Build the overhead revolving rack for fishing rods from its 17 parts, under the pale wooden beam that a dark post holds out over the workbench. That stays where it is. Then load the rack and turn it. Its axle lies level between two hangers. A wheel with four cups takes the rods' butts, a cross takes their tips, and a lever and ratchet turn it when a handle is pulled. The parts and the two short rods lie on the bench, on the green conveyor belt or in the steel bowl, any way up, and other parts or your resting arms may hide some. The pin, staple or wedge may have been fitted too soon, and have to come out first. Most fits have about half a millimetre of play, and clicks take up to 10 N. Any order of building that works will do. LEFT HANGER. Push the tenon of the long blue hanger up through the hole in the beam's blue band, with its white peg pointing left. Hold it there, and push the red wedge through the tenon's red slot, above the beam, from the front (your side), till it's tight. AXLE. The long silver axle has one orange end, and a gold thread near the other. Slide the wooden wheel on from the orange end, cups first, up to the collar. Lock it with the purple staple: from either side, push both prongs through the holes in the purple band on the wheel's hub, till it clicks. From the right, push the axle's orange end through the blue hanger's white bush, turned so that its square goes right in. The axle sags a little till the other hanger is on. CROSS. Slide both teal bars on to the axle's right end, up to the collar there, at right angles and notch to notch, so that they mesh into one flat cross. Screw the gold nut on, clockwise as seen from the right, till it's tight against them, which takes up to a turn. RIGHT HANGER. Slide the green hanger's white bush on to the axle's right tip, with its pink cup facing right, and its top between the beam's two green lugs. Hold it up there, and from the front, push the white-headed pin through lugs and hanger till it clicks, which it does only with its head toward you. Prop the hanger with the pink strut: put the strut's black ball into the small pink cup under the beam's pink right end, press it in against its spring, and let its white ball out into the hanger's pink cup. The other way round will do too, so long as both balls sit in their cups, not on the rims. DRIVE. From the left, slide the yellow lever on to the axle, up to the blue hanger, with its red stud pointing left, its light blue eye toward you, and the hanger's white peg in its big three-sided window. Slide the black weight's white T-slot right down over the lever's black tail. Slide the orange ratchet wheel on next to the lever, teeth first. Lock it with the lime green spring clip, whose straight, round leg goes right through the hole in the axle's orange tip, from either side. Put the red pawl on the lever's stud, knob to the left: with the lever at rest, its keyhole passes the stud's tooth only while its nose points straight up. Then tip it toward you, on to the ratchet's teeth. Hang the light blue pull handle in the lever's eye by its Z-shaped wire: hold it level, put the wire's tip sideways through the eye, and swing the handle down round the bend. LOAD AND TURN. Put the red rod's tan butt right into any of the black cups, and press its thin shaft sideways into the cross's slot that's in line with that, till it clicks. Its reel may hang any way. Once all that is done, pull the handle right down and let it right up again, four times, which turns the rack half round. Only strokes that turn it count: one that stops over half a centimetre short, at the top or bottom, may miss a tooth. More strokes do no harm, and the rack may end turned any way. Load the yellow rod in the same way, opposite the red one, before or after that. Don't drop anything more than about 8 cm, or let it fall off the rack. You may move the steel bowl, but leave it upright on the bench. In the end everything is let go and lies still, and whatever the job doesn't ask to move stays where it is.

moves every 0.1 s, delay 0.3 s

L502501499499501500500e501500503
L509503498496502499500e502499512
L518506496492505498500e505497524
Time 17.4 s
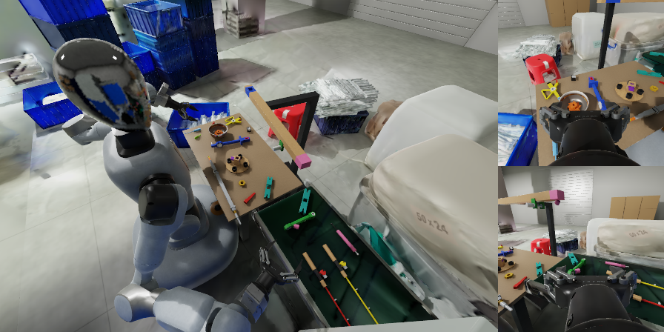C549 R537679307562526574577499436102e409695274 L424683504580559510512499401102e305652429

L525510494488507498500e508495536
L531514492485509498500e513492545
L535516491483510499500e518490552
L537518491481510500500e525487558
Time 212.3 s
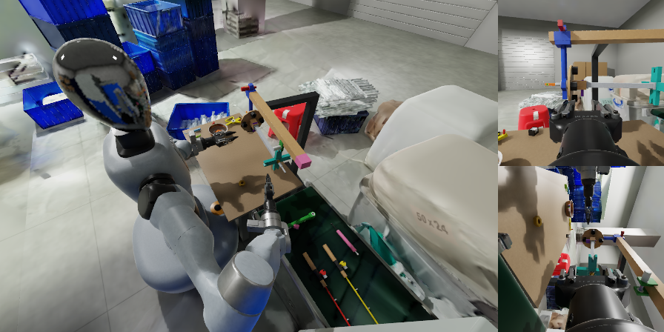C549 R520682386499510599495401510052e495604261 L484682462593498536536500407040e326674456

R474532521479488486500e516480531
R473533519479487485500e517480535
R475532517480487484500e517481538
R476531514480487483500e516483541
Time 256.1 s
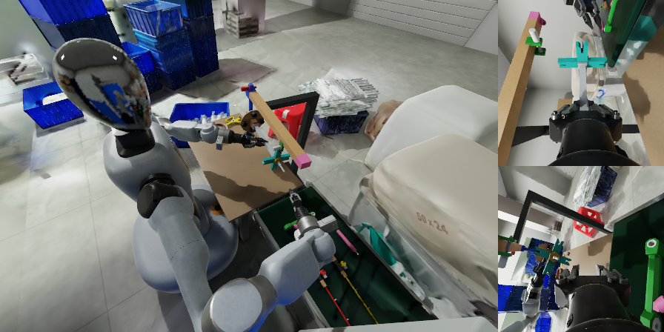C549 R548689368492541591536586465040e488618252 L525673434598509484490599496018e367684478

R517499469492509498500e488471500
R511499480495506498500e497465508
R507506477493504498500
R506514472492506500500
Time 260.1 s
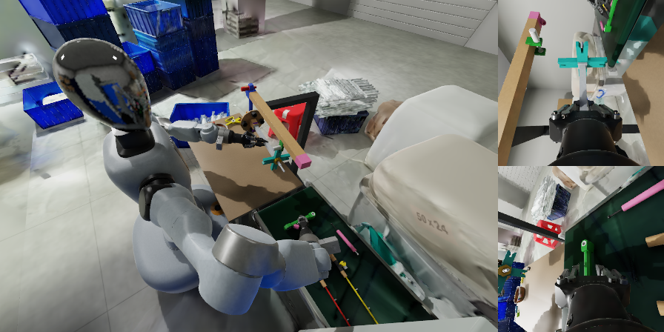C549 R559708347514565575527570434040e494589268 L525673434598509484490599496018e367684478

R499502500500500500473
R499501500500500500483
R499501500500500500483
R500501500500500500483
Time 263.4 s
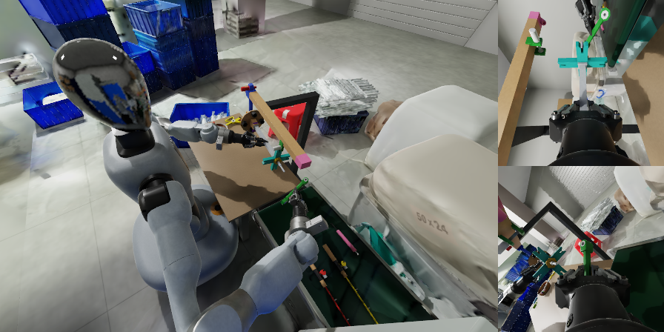C549 R555684375514526596566570471018e478637246 L525673434598509484490599496018e367684478

R525460511512508486490e491565530
R524464506511508489490e492556532
R521469503510508491490e494546532
R518477501507507493490e495536528
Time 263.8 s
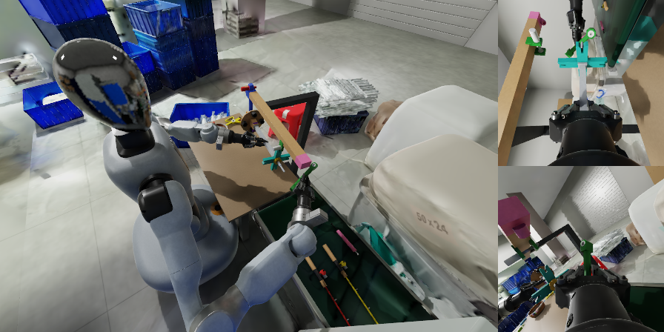C549 R564669383525504597579557477018e473667253 L525673434598509484490599496018e367684478

R514483500505506495490e496526523
R510489499504504497490e498515514
R505495499e499507506
R502499498
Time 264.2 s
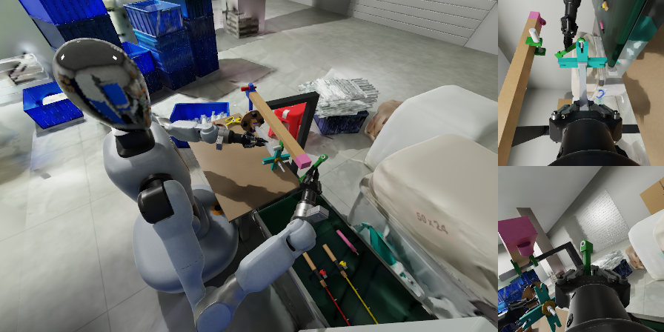C549 R571659384534490594583549475018e470684264 L525673434598509484490599496018e367684478

hold
hold
hold
hold
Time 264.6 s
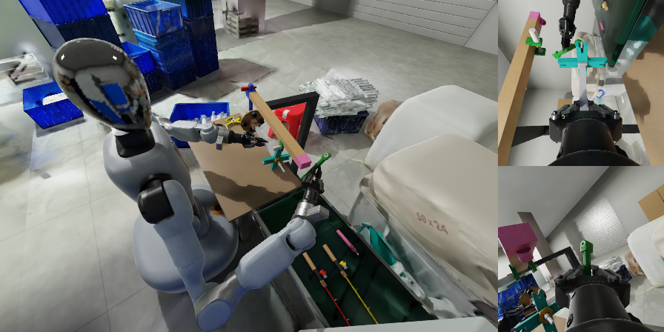C549 R573656384536487592584548474018e470687267 L525673434598509484490599496018e367684478

R499501500500501499490e497503502
R494501502502503494490e489510505
R486501503506505488490e478519510
R474502503508506484490e466526514
R465501500508508481490e457528517
R457497498508508478490e451526518
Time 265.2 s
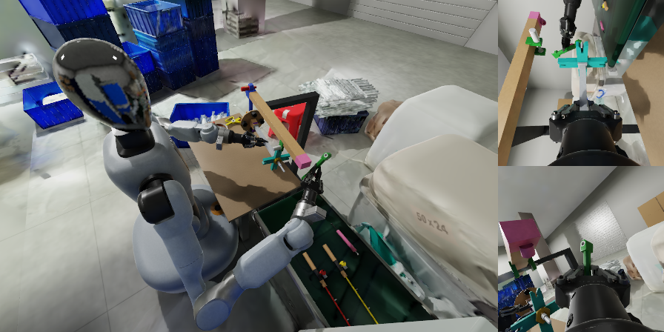C549 R572656384538482591586543472018e466690269 L525673434598509484490599496018e367684478

R453496496506508478490e450521518
R455497494505508481490e453516517
R462496494504506485490e461511513
R476499497502504491490e475505508
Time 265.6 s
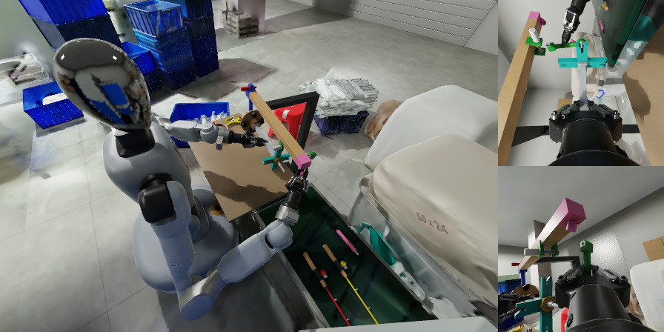C549 R557655384539461584592518465018e451700275 L525673434598509484490599496018e367684478

R490499498501502497490e490502503
R497499499
hold
hold
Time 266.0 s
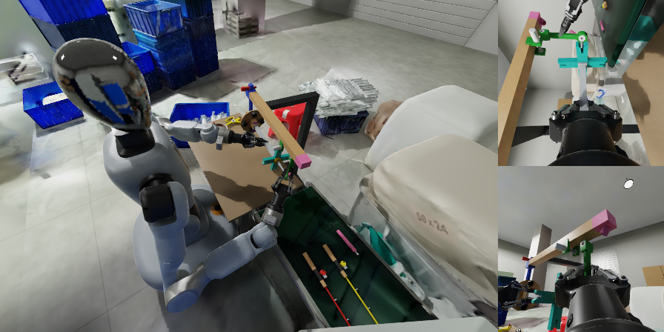C549 R544654382537451579591502459018e437704280 L525673434598509484490599496018e367684478

hold
L500500501
L500499502
hold
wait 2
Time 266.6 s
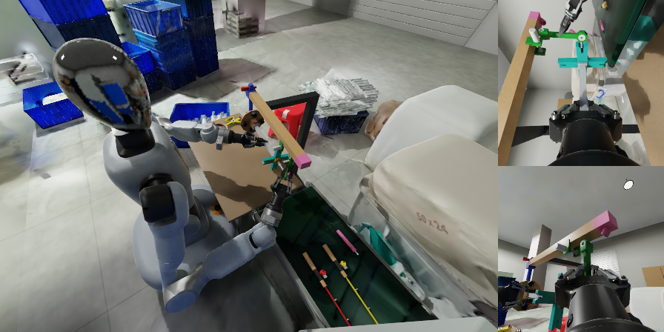C549 R544654382537450579591502459018e436704280 L525673434598509484490599496018e367684478

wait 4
R499500503
R498500506
R496500508
R496499508
R497499507
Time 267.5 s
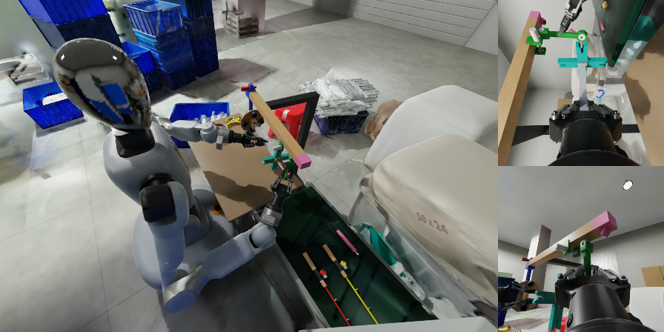C549 R544654382537450578591502458018e436704280 L525673434598509484490599496018e367684478

R497500507500499499490
R497500507
R497499506
R498500504
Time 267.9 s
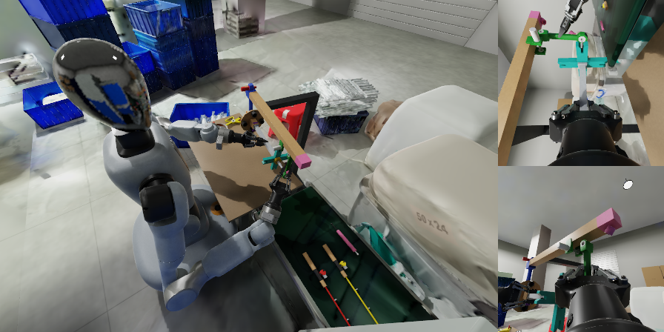C549 R543654385537450578591502459018e436705281 L525673435598509484490599496018e367684478

R499500502
hold
hold
hold
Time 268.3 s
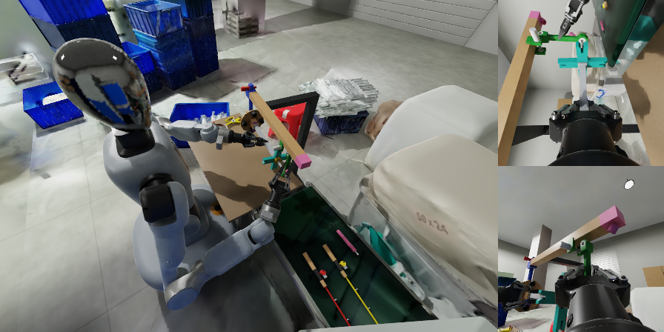C549 R542654386536450579591502459018e436705282 L525673435598509484490599496018e367684478

R500499502
R500499503
R499500503
R499500503
R499500503
R499500503
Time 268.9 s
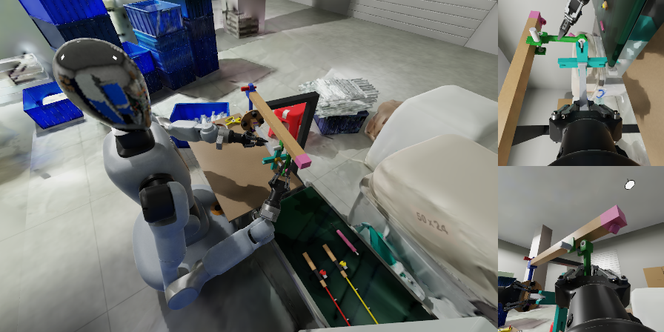C549 R542654387536450579591502459018e437706282 L525673435598509484490599496018e367684478

R498500503
R498499503500500499490
R498499504
R497500504
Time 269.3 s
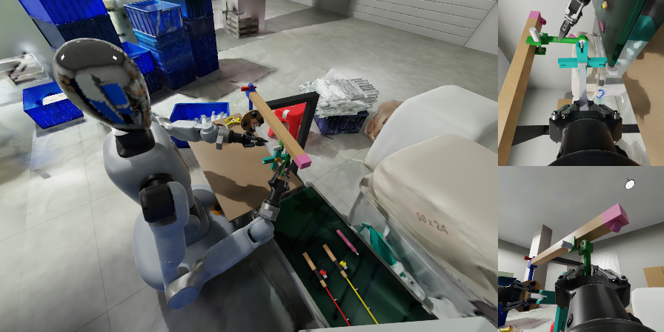C549 R542654388536450579591502459018e437706283 L525673435598509484490599496018e367684478

R498500504500500499490
R498500504
R498500503
R499500502
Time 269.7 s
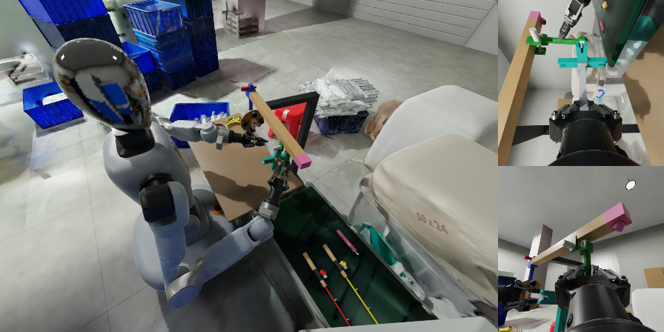C549 R541654389536450579591501459018e437706283 L525673435598509484490599496018e367684478

R499500502
R499500502
R500500502
R500500502500500501490
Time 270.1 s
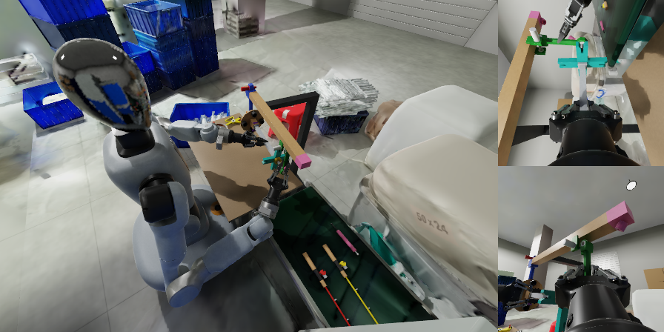C549 R541654390536450579591500459018e437706284 L525673435598509484490599496018e367684478

R500500502
hold
R499501502
R499501502
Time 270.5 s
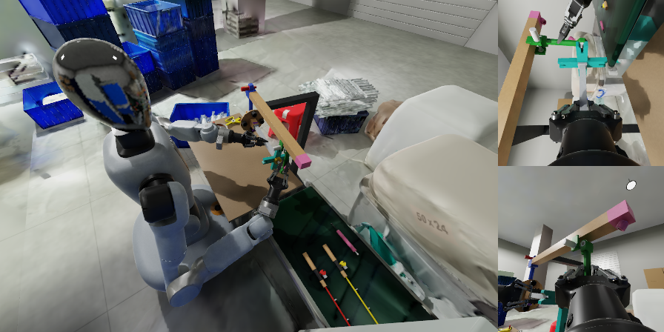C549 R541654391536450579591501459018e437707284 L525673435598509484490599496018e367684478

R498501502501500500490
R497501502
R498501502
R498500502498499501490
R498500502
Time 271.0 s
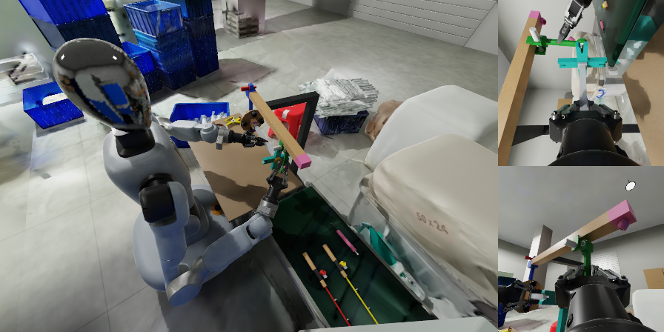C549 R540653391536449578591501459018e436707284 L525673435598509484490599496018e367684478

hold
hold
hold
hold
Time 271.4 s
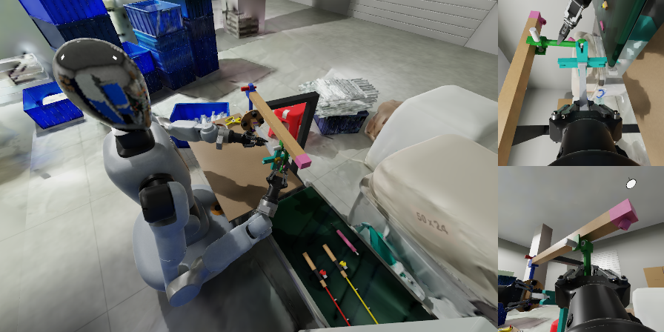C549 R540653392536451579591501459018e436707284 L525673435598509484490599496018e367684478

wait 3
L500501500500500500517
L500501500500500500517
L500501500500500500514
L499503499
L499503499
L500503499
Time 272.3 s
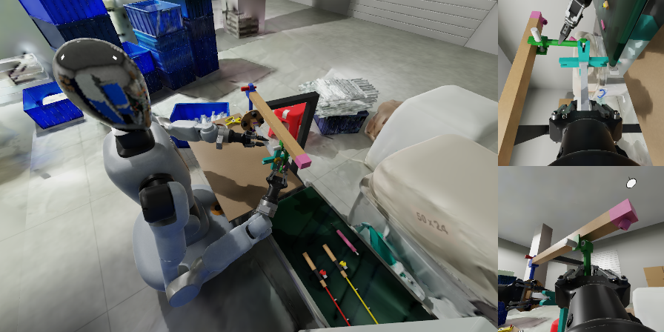C549 R540654392536451579591501459018e436706284 L525672435598508484491600496031e367684478

L500503500
L495502500
L491500501
L489498502
L490497502
L493499501
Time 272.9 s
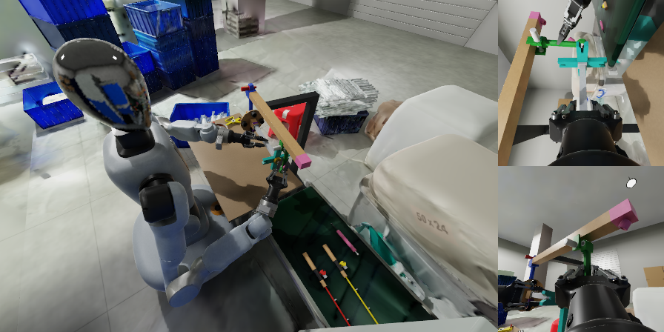C549 R540654392536451579591501459018e436706284 L524673435598509484490599496033e366683478

L494498501
L493499501
L493498501
L494499501
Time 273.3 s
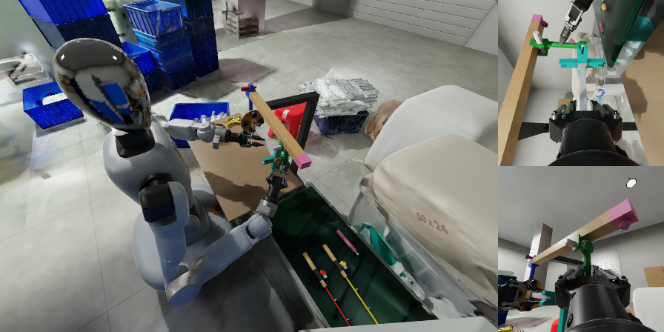C549 R540654392536451579591501459018e436706284 L521673435598509484490599496033e362681479

L494498501
L495499501
L495499501
L495499501
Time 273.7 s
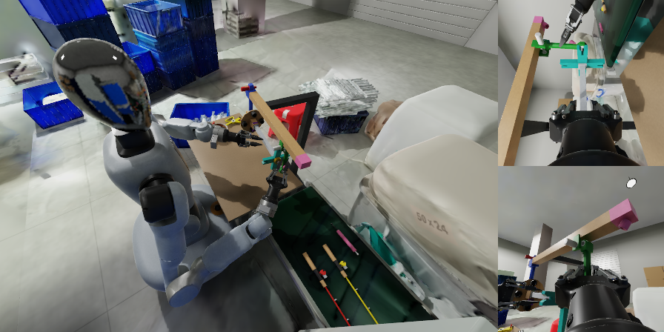C549 R540654392536451579591501459018e436706284 L518672436598509484490599496033e359678479

L495498501
L495498501
L495499501
L495499500
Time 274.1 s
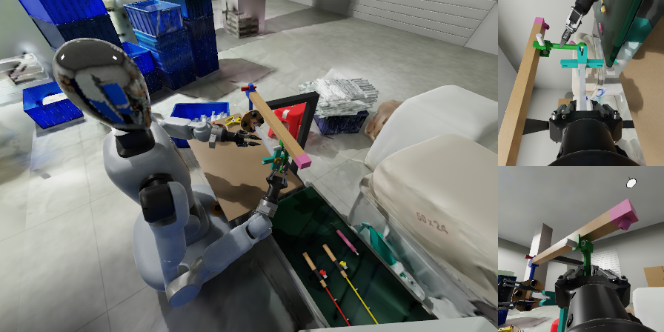C549 R540654392536451579591501459018e436706284 L516672436598509484490599496033e357676480

L495499500
L495498501
L496499501
L498499500
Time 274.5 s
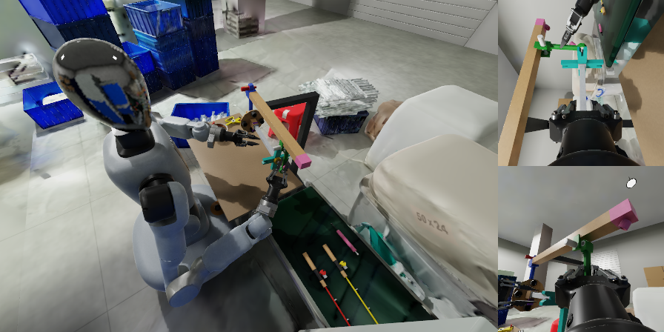C549 R540654392536451579591501459018e436706284 L514672436598509484490599496033e355674480

hold
hold
hold
L504492490498502498500e506507498
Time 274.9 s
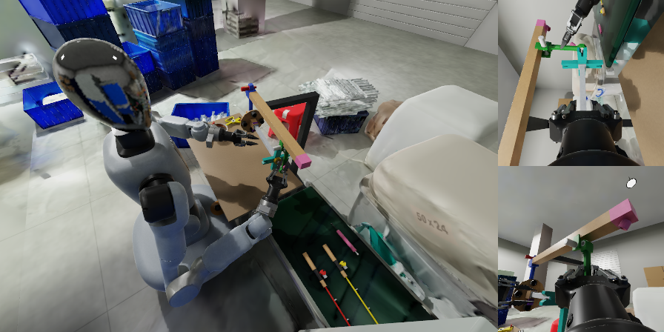C549 R540654392536451579591501459018e436706284 L513672437598509484490599496033e355674480

L514474463492509493500e524525494
L522449430487518488500e548543488
L522432411486523485500e566546485
L513429411489523485500e569536485
L504450436493516489500e550521489
L501478473497507495500e523508495
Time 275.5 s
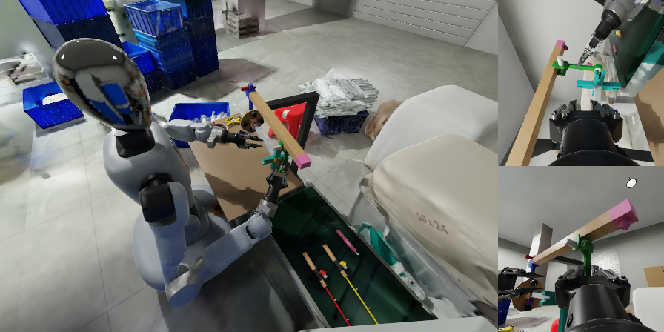C549 R540654392536451579591501459018e436706284 L518658417594495467500599484033e365683477

L501496494
hold
hold
hold
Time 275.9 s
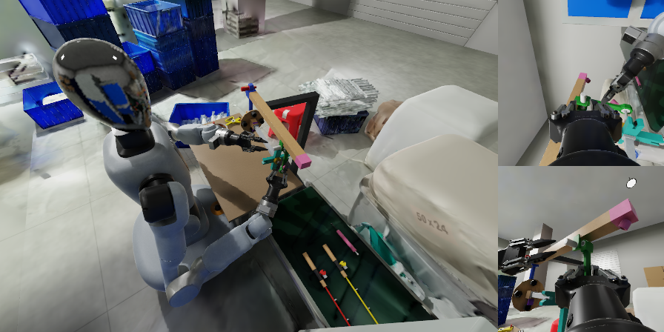C549 R540654392536451579591501459018e436706284 L520642396585480451509596475033e383692474

L504499498
L507498496
L508498495
L508499495501500500500
L505500497
L505500497
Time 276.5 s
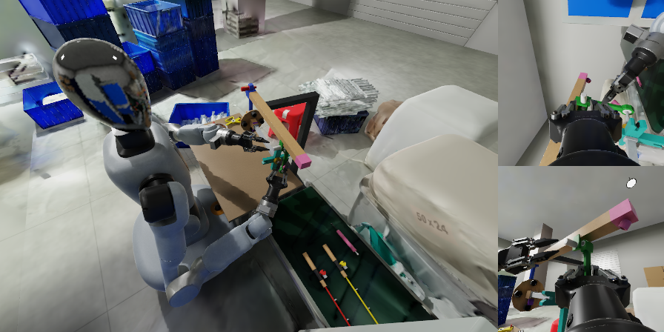C549 R540654392536451579591501459018e436706284 L522641395585480451509596475033e385693473

L505500497
L505499497501501501500
L505499497
L505498497
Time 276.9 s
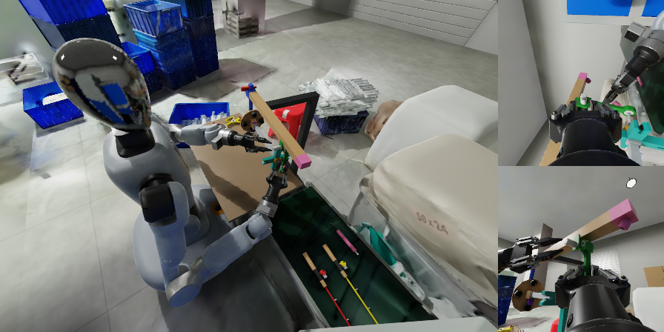C549 R540654392536451579591501459018e436706284 L524640394585480451509597475033e388694472

L504500497
L505500498
L503500498
L503500498
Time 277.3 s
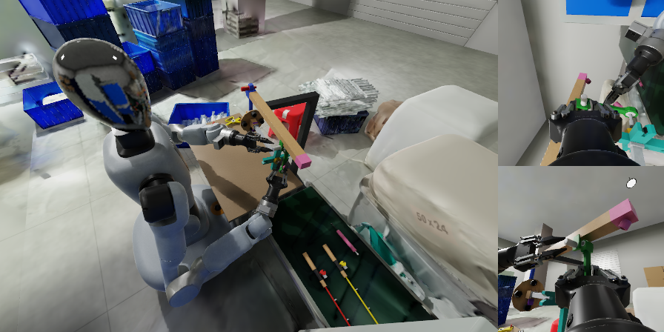C549 R540654392536451579591501459018e436706284 L526640393584481450508597476033e391694472

L504500497
L505500497
L503500498
L503500499
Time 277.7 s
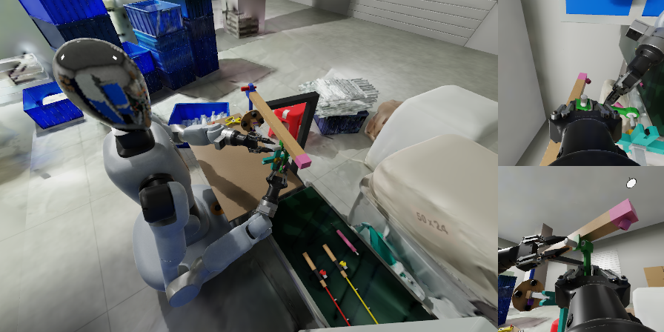C549 R540654392536451579591501459018e436706284 L527640392584481450508597476033e393694472

L503500498
L504500497
L503500498
hold
